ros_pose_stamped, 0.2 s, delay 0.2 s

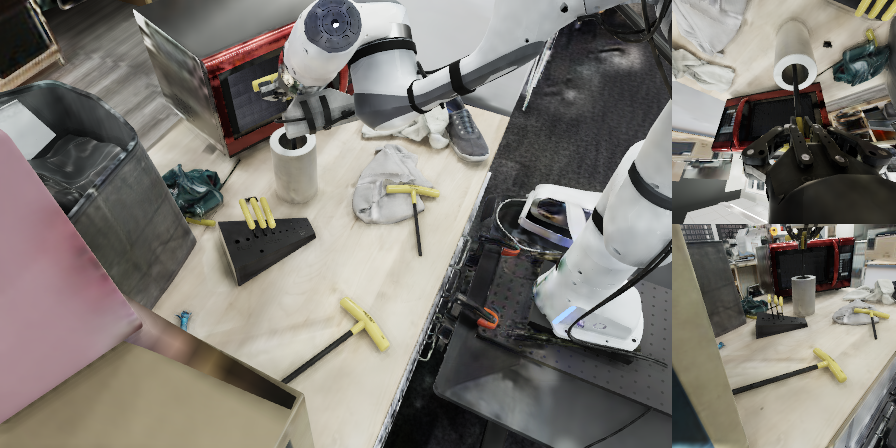R 654 17 274, 50 -44 -75, 66 75 0, 15. Camera 246 659 824, 26 -56 -79, -90 -43 0
pose: {position: {x: 0.6544, y: 0.0166, z: 0.2744}, orientation: {x: 0.332, y: 0.874, z: -0.125, w: 0.333}}
gripper: {position: 0.0152}

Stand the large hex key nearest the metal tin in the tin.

pose: {position: {x: 0.6633, y: 0.0089, z: 0.2095}, orientation: {x: 0.341, y: 0.891, z: -0.101, w: 0.282}}
gripper: {position: 0.0002}
